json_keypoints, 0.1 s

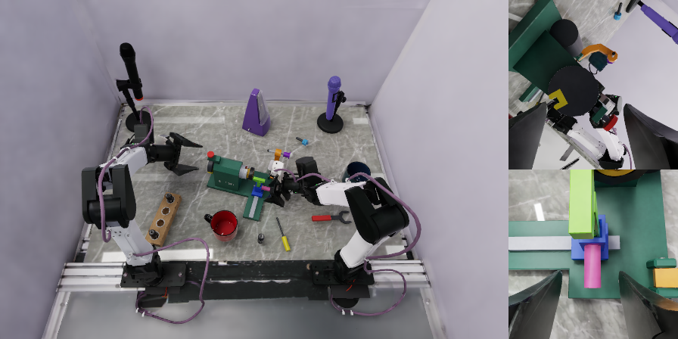R 288 -77 47, 23 83 -51, 96 -27 -2, 63. L 381 190 135, 36 -77 -53, 62 -23 75, 83. Camera -165 17 978, 51 -4 -86, -2 -100 3
{"right": {"points": [260.4, -177.4, 108.2, 247.8, -66.3, 48.1, 327.4, -88.7, 46.9]}, "left": {"points": [337.9, 281.9, 198.9, 412.7, 177.9, 173.7, 348.6, 201.2, 96.9]}}

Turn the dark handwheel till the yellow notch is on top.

{"right": {"points": [260.5, -177.4, 108.2, 247.7, -66.2, 48.1, 327.6, -88.8, 46.9]}, "left": {"points": [331.2, 280.3, 182.4, 405.5, 175.1, 160.1, 337.9, 194.6, 83.9]}}
